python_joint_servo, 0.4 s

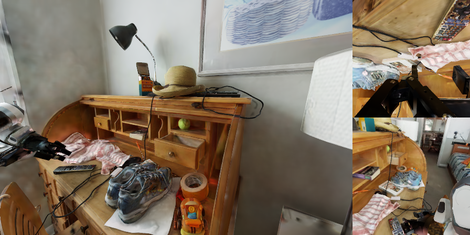R joints 41 16 5 -142 -81 125 151, 424 212 117, 64 -48 -61, 59 81 -2, 54. Camera 316 -596 438, 77 60 -19, 62 -79 1
arm.servo_j([0.722, 0.280, 0.086, -2.478, -1.406, 2.183, 2.635])
arm.gripper.move(0.054)

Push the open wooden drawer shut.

arm.servo_j([0.626, 0.134, 0.015, -2.571, -1.426, 2.299, 2.531])
arm.gripper.move(0.049)
